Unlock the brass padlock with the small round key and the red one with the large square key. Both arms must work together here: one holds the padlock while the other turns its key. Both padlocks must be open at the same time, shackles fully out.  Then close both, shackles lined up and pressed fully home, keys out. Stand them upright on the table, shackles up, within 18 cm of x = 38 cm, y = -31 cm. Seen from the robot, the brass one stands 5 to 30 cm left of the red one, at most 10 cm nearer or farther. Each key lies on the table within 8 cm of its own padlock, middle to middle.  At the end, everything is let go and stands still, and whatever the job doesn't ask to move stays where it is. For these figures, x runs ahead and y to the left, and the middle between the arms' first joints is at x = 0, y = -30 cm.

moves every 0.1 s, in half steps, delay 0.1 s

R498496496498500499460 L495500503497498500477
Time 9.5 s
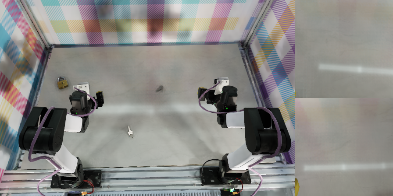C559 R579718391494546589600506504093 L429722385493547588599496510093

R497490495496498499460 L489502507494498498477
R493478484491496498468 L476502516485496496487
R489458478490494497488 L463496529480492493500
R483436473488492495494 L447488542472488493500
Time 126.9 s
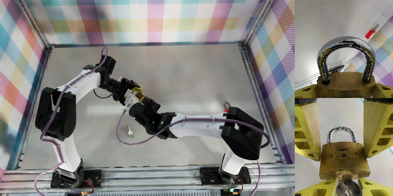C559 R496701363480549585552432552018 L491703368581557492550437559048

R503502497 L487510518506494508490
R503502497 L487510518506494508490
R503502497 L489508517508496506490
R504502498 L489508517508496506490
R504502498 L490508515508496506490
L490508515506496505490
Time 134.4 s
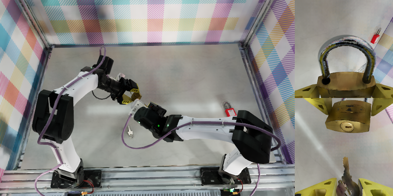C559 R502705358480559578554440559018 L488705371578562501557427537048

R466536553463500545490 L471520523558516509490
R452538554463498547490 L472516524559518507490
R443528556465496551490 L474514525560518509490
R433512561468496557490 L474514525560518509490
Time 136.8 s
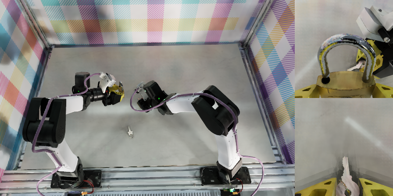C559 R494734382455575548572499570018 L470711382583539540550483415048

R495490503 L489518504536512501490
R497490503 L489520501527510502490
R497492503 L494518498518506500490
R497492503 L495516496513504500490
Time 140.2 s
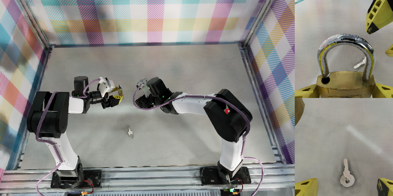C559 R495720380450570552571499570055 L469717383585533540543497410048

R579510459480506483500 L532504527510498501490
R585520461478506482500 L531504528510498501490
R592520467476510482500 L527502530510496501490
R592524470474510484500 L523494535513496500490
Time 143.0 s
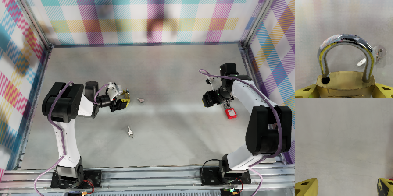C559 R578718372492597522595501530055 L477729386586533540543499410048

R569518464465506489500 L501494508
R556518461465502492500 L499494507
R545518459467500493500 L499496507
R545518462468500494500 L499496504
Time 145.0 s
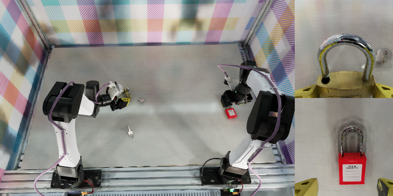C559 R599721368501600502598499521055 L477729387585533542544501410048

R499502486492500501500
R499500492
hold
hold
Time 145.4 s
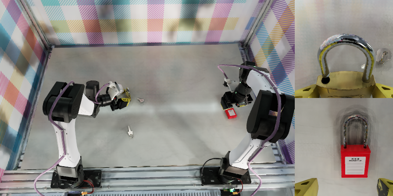C559 R599721366501600498598500521055 L477729387585532542544501410048

hold
hold
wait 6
R501504506500500500490 L502500501
R502508510500500500490 L500504500
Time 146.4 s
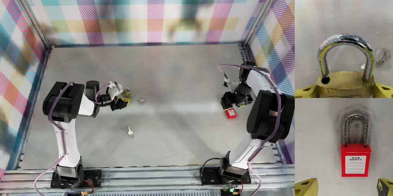C559 R599721366500600497598500521053 L477729387585532541544501410048

R502520517496500499495 L500506500
R504528524494500498500 L500508500
R503536531493500496500 L501510498
R503536531493500496500 L500510500
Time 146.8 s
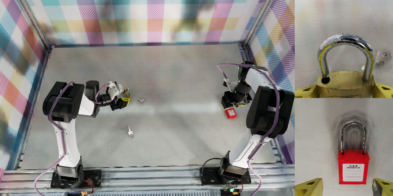C559 R600725368500600494598501521046 L477728387585532542544502410048

R503530528495502496500 L498512499
R499524526497502497500 L500512497
R498520522 L500514497
R496520520500502497500 L500514497
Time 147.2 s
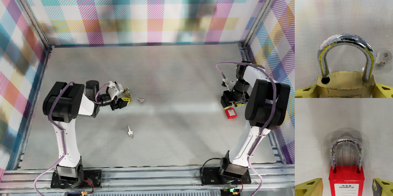C559 R601729371501599489598502521046 L477728387585531542544502410048

R494518516 L500512497
R493518518500500497500 L500508497
R493518518 L498506499
R494514516 L498506499
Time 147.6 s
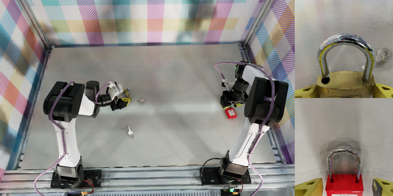C559 R602732372501599487598502521046 L477729387585532542544502410048

R494514513 L498506499
R494512513 L500506497
R494512513 L500506497
R494512510 L498506499
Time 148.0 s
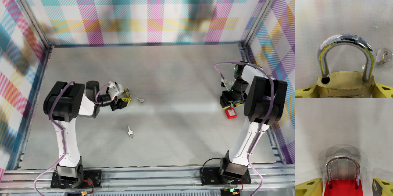C559 R602733372501599486598502521046 L477729387585531542543502410048

R492510509 L498506499
R492508509 L500506497
R494508508 L500506497
R492508506 L498506499
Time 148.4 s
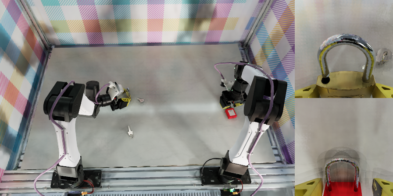C559 R602733373501599487598501521046 L477729387585531542543502410048

R493508505 L498506499
R496508502 L498504499
R497506497 L498506499
R499506494 L500506497
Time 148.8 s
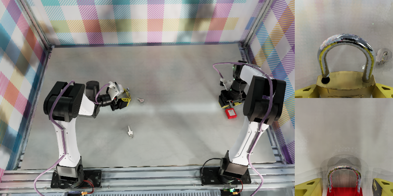C559 R601734375502599489598500521046 L477729387585531542543502410048

R498504493 L500504497
R498504493 L498504499
R498504493 L498506499
R499502494 L498504499
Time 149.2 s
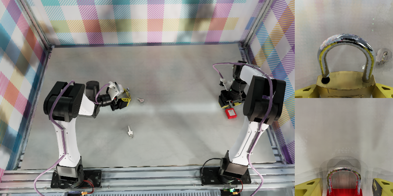C559 R601734374502599489598500521046 L477729387585531542543502410048

R498502496 L498504499
L498504499
L500504497
L500504497
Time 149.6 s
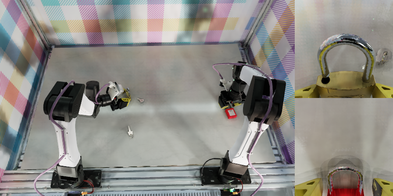C559 R601735374502599488598500521046 L477729387585531542543502410048

L500504497
R499498502 L500500500497500500523
R496494505 L499494502500500500523
R495494506 L499494502500500500521
R495492509 L500490503
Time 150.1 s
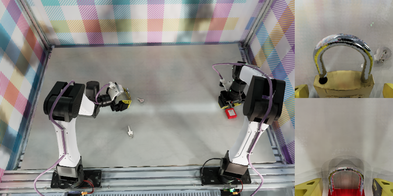C559 R601735374502599488598500521046 L477730387585532541543500410068

R498490509 L502488504
R501488508 L502488504
R501488508 L497486503
R502486510 L493484502
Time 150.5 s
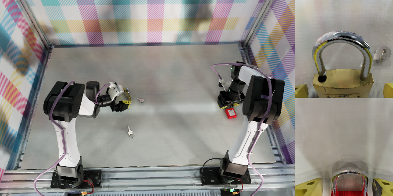C559 R600735374502599487598501521046 L477730387585533541543500410069

R502486510 L484480494
R501488508 L475474490
R500492503 L462456484506502499500
R498496496 L455436476507502498500
R498498496 L460420467508500499500
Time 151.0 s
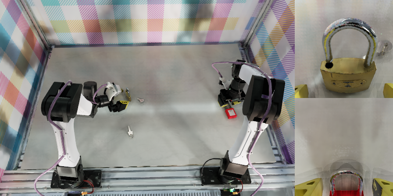C559 R600734376502599489598500521046 L473729386584534542545498411069

L468420457506496499500
L484444448499486502500
L496464445495478503500
L504488446490462502500
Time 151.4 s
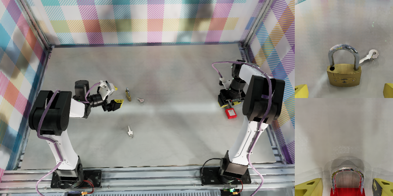C559 R600734375502599488598500521046 L468719381582533546549501413069

L513494451490452502500
L512492458493444502500
L506480471499438502500
L498472483503434500500
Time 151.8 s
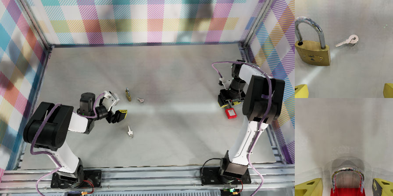C559 R600734375502599488598500521046 L473724367570545556565494424069

L494474482504430498500
L490478481504428498500
L485480480501426498500
L483480480501424498500
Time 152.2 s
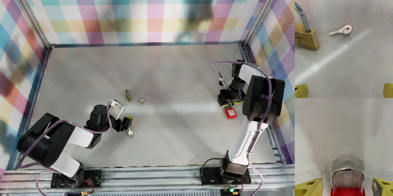C559 R600734375502599488598500521046 L477725360555550567579495439069

L475486477498422499500
L470498470496420499500
L469498472496418499500
L474486475498420499500
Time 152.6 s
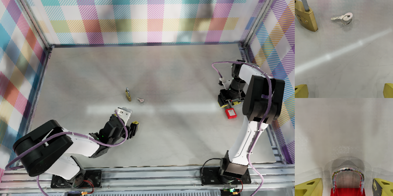C559 R600734375502599488598500521046 L479727352534555576592497461069

L476482475501422498500
L472492471500426500500
L466502466499432504500
L458500478503446505500
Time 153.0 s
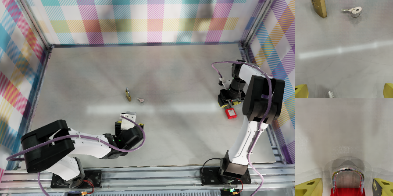C559 R600734375502599488598500521046 L483726347511559580599496489069

L459494481505452507500
L463492482506458505500
L477488481506462505500
L477486486507472504500
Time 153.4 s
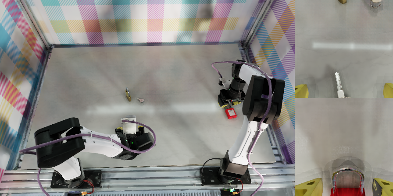C559 R600734375502599488598500521046 L482728343494562579600498509069

L473486488509474505500
L473484488509476508500
L482484487509478508500
L485482490510480506500
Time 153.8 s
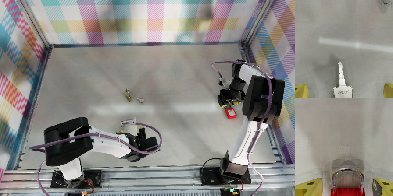C559 R600734375502599488598500521046 L482729340486563576598498519069

L481480492509482508500
L480480493509482508500
L481480497509488508500
L480482499511492509500
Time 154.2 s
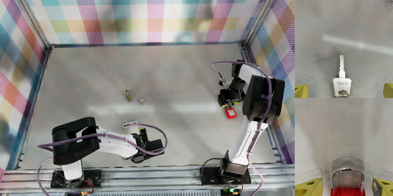C559 R600734375502599488598500521046 L482729338480563575596498527069

L480482502511496509500
L483482504511498509500
L485480506509498508500
L485480506511498509500
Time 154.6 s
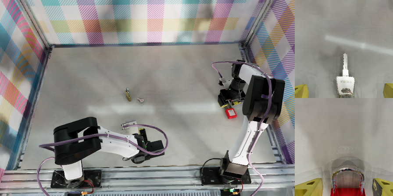C559 R600734375502599488598500521046 L481729337478563574596499529069

L489482504509498508500
L493484505507500504500
L497490503
L499496502
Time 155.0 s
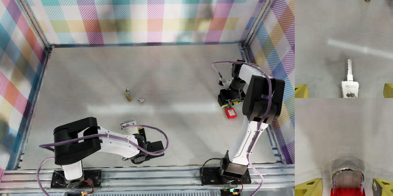C559 R600734375502599488598500521046 L480727338476560576595501530069

hold
hold
hold
R500500500500498500460 L500502500498500499472
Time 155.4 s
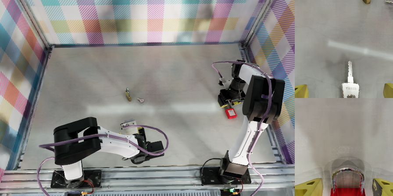C559 R600734375502599488598500521046 L480726338475559577595501530069

R500500500500498500460 L500506503498502499472
R500500500500498500471 L502514507498502499485
R500500500500498500471 L504522511498504499500
R500500500500498500471 L504528511
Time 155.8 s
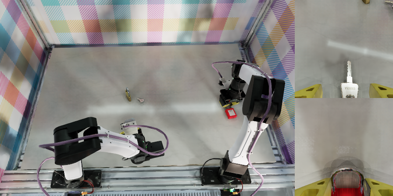C559 R600734375502599488598500521029 L480726338476559577596500529042

L500534513499506502500
L497532513
L497532510
L498530509
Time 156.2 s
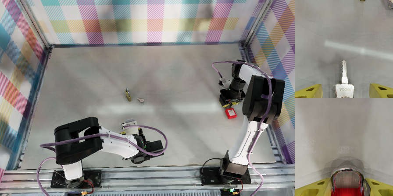C559 R600734375502599488598500521029 L481729339479559578596499527042

L495530506
L491530505
L491528505
L491526505
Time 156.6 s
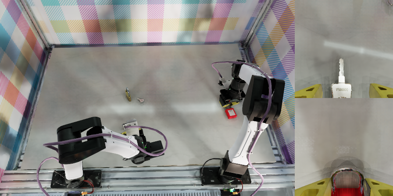C559 R600734375502599488598500521029 L482730340479559578596499526042

L491524505
L491522505
L489522504
L489520504
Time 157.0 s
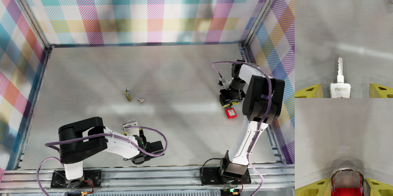C559 R600734375502599488598501521029 L482731340480559578596498526042

L489518504
L489518504
L489518504
L490516502
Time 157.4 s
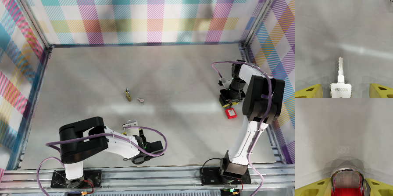C559 R600734375502599488598501521029 L482732340479559578596499527042

L496508502
hold
hold
hold
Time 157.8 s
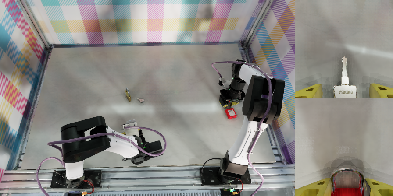C559 R600734375502599488598501521029 L481734340478559578596501526042

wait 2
L498504499
L498506499
L498508499
L500508500
L500506500
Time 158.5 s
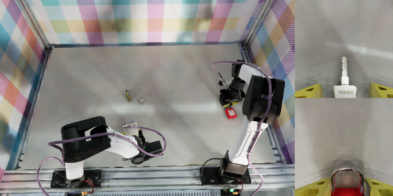C559 R600734375502599488598501521029 L481734340478559578596500526042

L498506499
L498506499
L498506499
L498506499
L498506499
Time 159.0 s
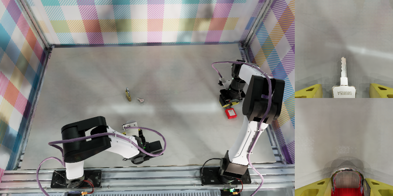C559 R600734375502599488598501521029 L481734341479558578596500526042

L498506499
L498506496
L498506496
L498506496
L498506496
L498506496
L498506496
L498506496497500500493
L498506496497500500493
L495506496496500502486
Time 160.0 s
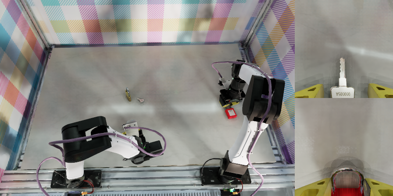C559 R600734375502599488598501521029 L481734341479558579596499526038

L497506495496500502486
L497506495496502502486
L497506495496500502486
L497504495496502502487
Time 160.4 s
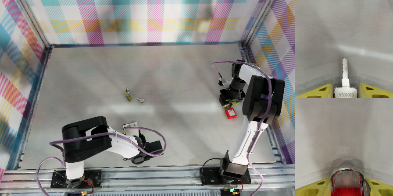C559 R600734375502599488598501521029 L481734341479558579596499526022

L497504495496500502488
L495504496496500502493
L495504496496500502493
L495504496497500500493
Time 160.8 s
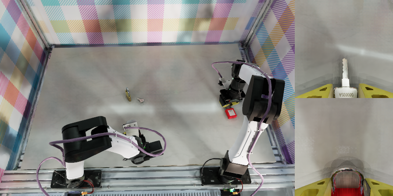C559 R600734375502599488598501521029 L481734341479558579596499526022

L495504496
L495504496
L495504496
L495504496
L495504496
L495504496
L495504496
L495504496
L495504496
L495504496
L495504496
L495504496
R500492500 L495496496
R500484500 L497488497
R489470504502504501490 L498474499495502503490
R481454507502508504490 L501458498492504504490
R454448511502518507490 L504444501484508507490
R432444513503526513490 L515434507478510505490
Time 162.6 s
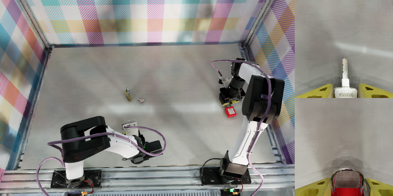C559 R599731377503599489598500521029 L480734340478561576597503526022

R435454506501526514490 L523434514486510501490
R427458504500530518490 L529430519488514498490
R421462504501536521490 L529432519487518500490
R411462507499536523490 L532428524487518500490
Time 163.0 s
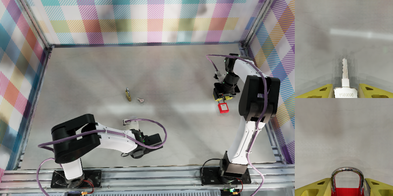C559 R590728380498600491599503511029 L480731339478571567597511520022

R401462506498538524490 L535422527488522498490
R400460505495540527490 L536420525488524495490
R403462500494540526490 L532418524488526495490
R403464497490540528490 L532414524490528494490
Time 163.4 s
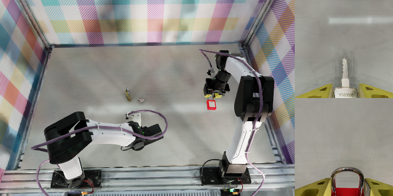C559 R576725383488599492599512497029 L482727341481579558598516510022

R401464493487540528490 L532412524491530492490
R403464492485540527490 L530410523492530491490
R401464488483540527490 L530406523495530491490
R399466484480540527490 L529404522496532489490
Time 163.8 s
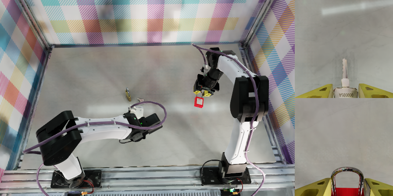C559 R562721383477597493596521481029 L484722342488586549599516495022

R402466481477538528490 L526404522497532487490
R403464476475536526490 L523400522499532486490
R404462475471536525490 L523396522500534484490
R407464474471534525490 L525396520501534483490
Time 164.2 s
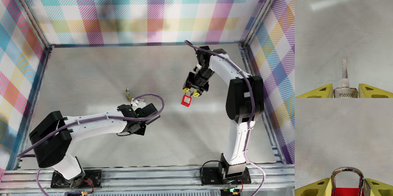C559 R548717382467594491590528466029 L486716342496591541597513480022

R406464469467534524490 L522392518505536481490
R407462464465534523490 L520390517507536480490
R411462463465532523490 L518390515508536481490
R411458460464532522490 L518386515512536479490
